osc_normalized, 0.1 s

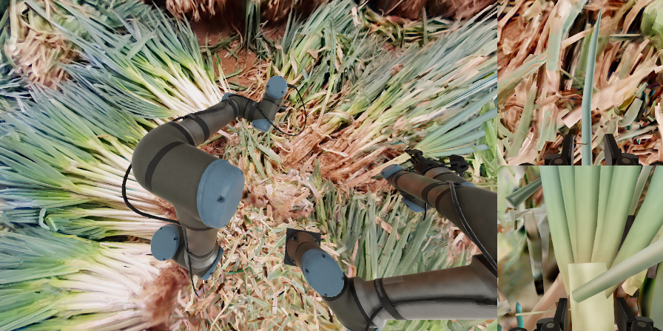R 544 -812 170, 72 -13 -68, -58 -65 -49, 44. L 698 -57 222, 33 -2 -94, -6 -100 0, 30. Camera 219 -40 947, 20 10 -98, 14 -99 -7

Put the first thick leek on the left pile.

[0.005, 0.000, -0.007, 0.000, 0.000, 0.000, -0.02, 0.000, 0.000, 0.000, 0.000, 0.000, 0.000, 0.30]
